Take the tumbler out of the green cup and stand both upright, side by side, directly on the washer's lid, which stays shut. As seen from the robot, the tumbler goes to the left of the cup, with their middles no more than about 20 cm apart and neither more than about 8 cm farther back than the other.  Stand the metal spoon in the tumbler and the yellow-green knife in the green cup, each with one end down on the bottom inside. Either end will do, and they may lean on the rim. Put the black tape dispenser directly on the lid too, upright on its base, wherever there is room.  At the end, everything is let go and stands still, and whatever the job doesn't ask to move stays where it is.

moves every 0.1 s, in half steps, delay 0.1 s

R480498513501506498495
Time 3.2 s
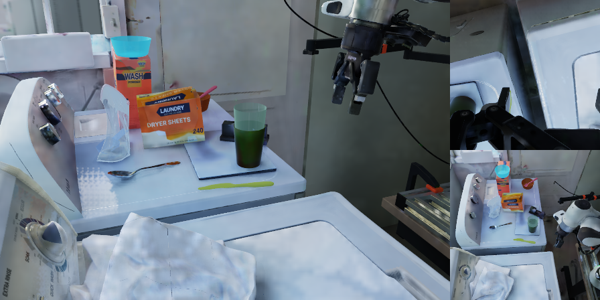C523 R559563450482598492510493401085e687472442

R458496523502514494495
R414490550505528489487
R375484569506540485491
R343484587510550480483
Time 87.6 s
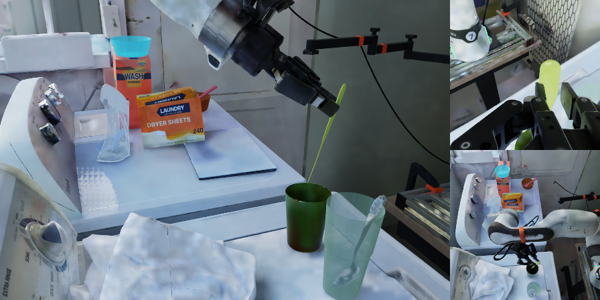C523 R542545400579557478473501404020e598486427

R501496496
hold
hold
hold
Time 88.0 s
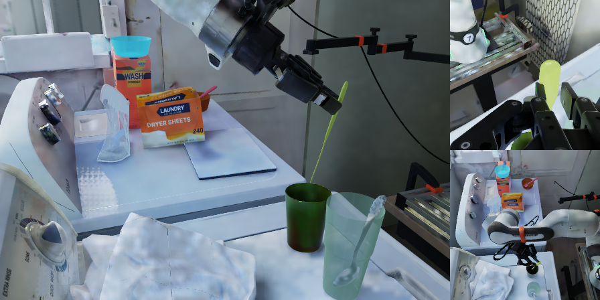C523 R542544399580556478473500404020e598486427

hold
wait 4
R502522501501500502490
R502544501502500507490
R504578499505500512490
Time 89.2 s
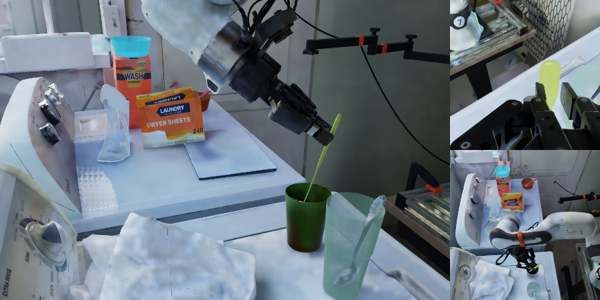C523 R540558398577560476471500404020e598486427

R527596508508496521490
R526570510507496519490
R523552513505494518490
R521538514506494516490
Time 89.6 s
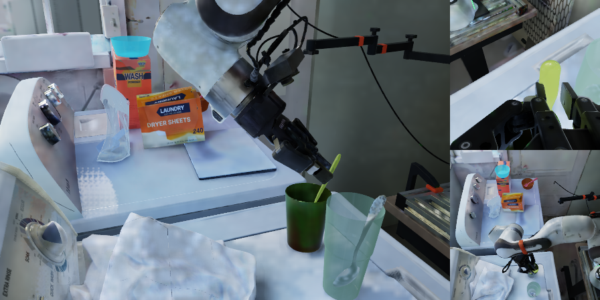C523 R542572397573564477470500404020e599485426

R516530515506494516490
R514522515504494514490
R515514513503494511490
R513510514503496509490
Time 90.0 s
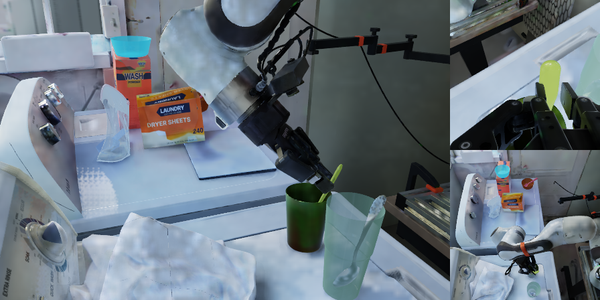C523 R542576397571566478471500404020e601484426

R513510514503496509490
R511510514503496509490
R511510514503496509490
R513508512504496507490
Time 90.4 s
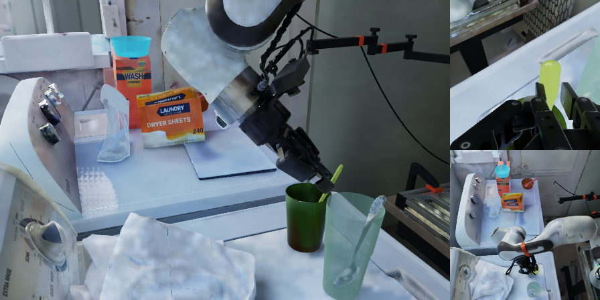C523 R542576398570568478471499404020e602483425

R512508508503496505490
R511506505
R505504504
R501504502
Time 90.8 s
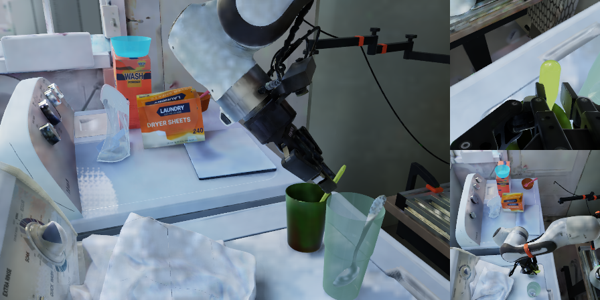C523 R544577399569570481473500404020e604481425

hold
hold
hold
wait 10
R496500499500500500514
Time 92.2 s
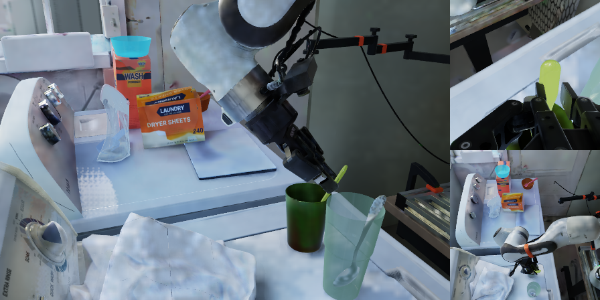C523 R544577399569570481473500404020e604481425

hold
R496500499500500500522
R496498499500500500515
R498492499500500500507
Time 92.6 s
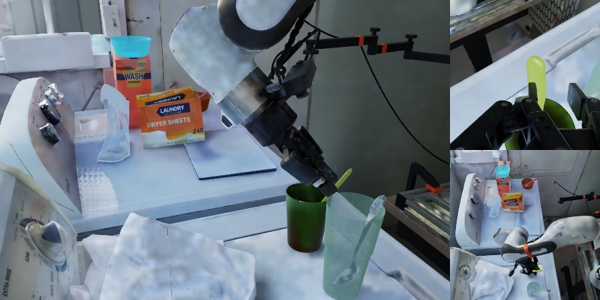C523 R544578399569570481473500404038e604481425

R498490499
R491468503
R482450505
R465412513
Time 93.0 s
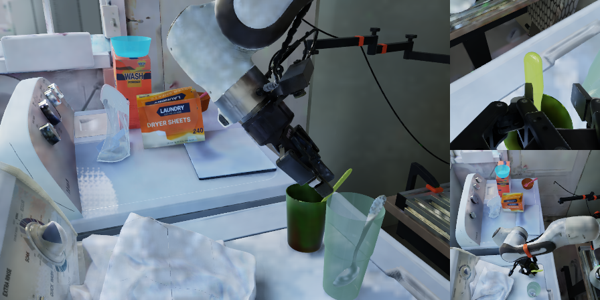C523 R542577399568570481473499404042e603482425

R451384519
R444380521
R444390521
R456420516502502494500
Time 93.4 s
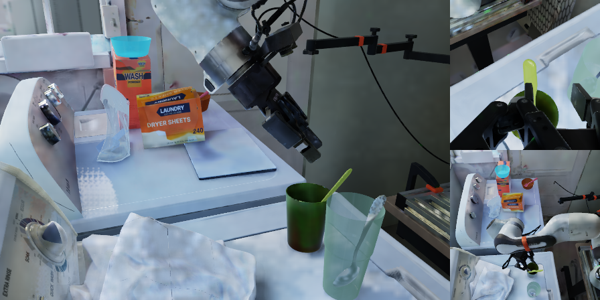C523 R536561401567571481474498404042e602483426

R466446511502502494500
R480472504502502492500
R489486501502502492500
R498494501500502494500
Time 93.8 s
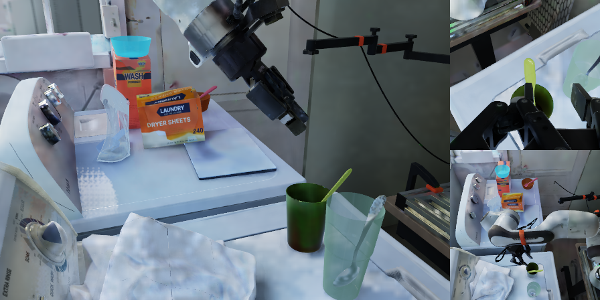C523 R531553403567572481474499403042e598486426

R502494501500502494500
R504492501500504494500
R506490502500504494500
R504492501
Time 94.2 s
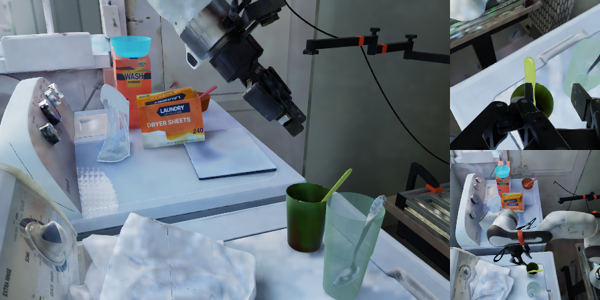C523 R530553403568571481474500404042e596487426

R502494499
R502498494
R502500494
R502500494
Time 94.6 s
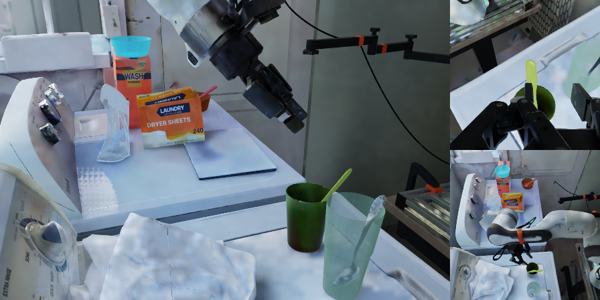C523 R530552403569570481473500404042e596488427

hold
hold
hold
hold
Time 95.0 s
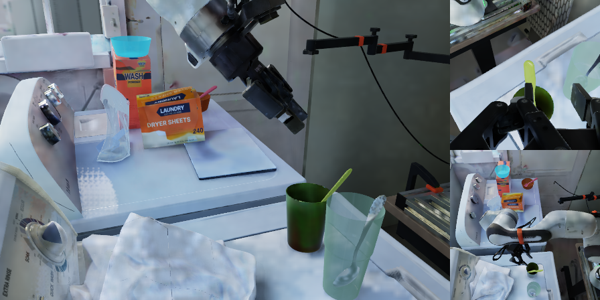C523 R530552403569570480472500404042e596488427

hold
hold
hold
hold
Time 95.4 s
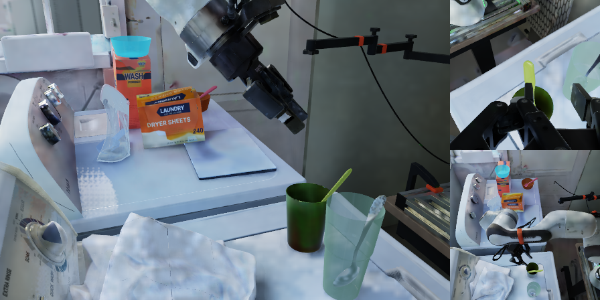C523 R530552402569570480472500404042e596488427

hold
hold
hold
hold
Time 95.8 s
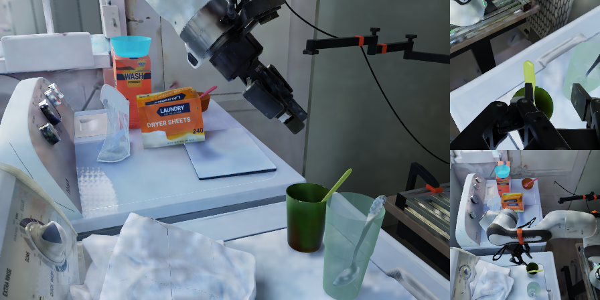C523 R530552403569570480472500404042e596488427

hold
hold
hold
hold
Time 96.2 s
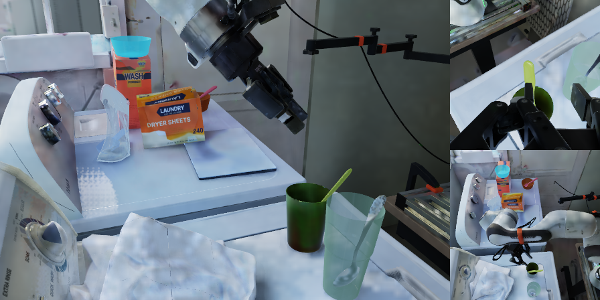C523 R530552403569570480472500404042e596488427

done
